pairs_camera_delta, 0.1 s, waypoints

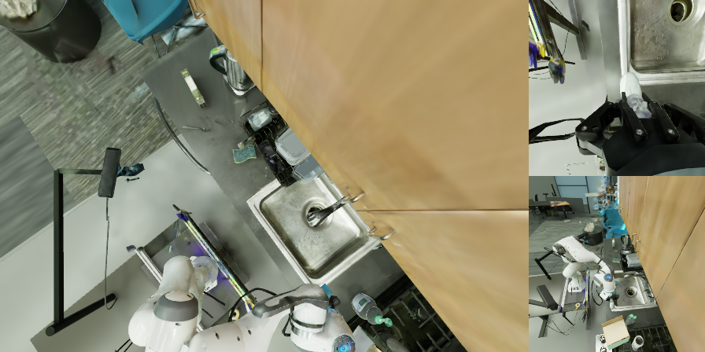R 222 507 1020, 1 12 99, 85 -53 5, 33. Camera 1367, 1 -14 -99

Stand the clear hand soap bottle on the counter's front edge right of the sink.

position x=+52 y=+48 z=+2 rotation rx=-1.0 ry=-1.0 rz=+1.5 grip=-33
